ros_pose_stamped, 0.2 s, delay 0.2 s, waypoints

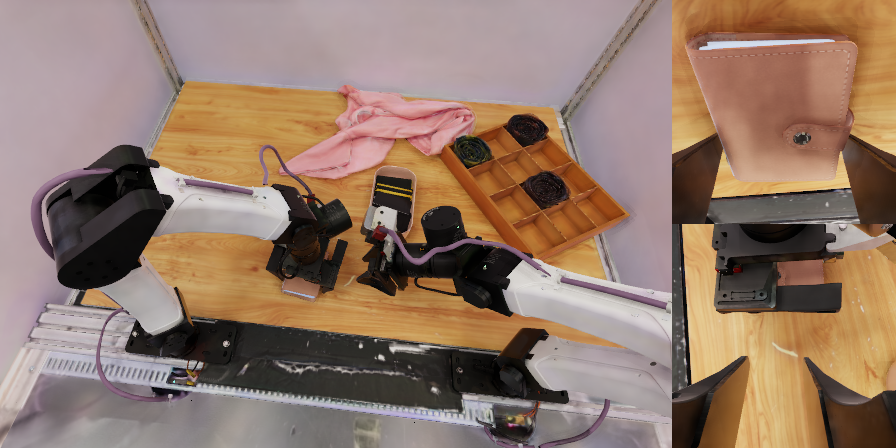R 150 -27 99, 14 87 -48, 99 -16 -1, 41. L 148 92 17, 15 -1 -99, -19 -98 -2, 88. Camera -116 -3 714, 50 5 -86, 11 -99 0
right_pose: {position: {x: 0.1502, y: -0.0274, z: 0.0987}, orientation: {x: -0.656, y: -0.556, z: -0.387, w: 0.334}}
right_gripper: {position: 0.0410}
left_pose: {position: {x: 0.1482, y: 0.0918, z: 0.0168}, orientation: {x: -0.992, y: 0.096, z: -0.076, w: 0.002}}
left_gripper: {position: 0.0878}

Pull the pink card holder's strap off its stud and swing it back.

right_pose: {position: {x: 0.1509, y: -0.0274, z: 0.0988}, orientation: {x: -0.653, y: -0.556, z: -0.388, w: 0.337}}
right_gripper: {position: 0.0399}
left_pose: {position: {x: 0.1499, y: 0.0860, z: 0.0202}, orientation: {x: -0.992, y: 0.098, z: -0.080, w: -0.006}}
left_gripper: {position: 0.0785}
